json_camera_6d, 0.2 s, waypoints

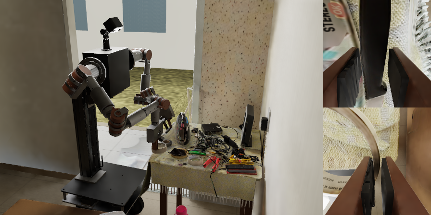R -38 230 1690, -1 94 34, -36 31 -88, 6. L 51 139 2052, 39 91 9, -84 32 43, 24. Camera 876, 0 -94 -34
{"right": {"position": [-0.038, 0.230, 1.690], "rotation": [0.934, 0.129, -0.334, -0.358, 0.313, -0.880], "gripper": 0.006}, "left": {"position": [0.051, 0.139, 2.052], "rotation": [-0.362, 0.244, -0.900, -0.845, 0.322, 0.427], "gripper": 0.024}}

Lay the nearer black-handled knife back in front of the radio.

{"right": {"position": [-0.039, 0.230, 1.689], "rotation": [0.938, 0.124, -0.323, -0.346, 0.312, -0.885], "gripper": 0.000}, "left": {"position": [0.053, 0.144, 2.052], "rotation": [-0.362, 0.248, -0.899, -0.844, 0.321, 0.429], "gripper": 0.017}}
